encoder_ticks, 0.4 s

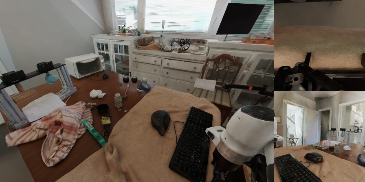R joints 66 14 -14 -165 60 176 -7, 241 185 7, 0 1 -100, 2 100 1, 88. Camera 396 524 544, 45 -72 -53, -85 -53 0
2796,2206,1892,169,2731,4055,1972,88

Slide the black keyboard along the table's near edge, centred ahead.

2843,2200,1814,171,2651,4034,2028,88
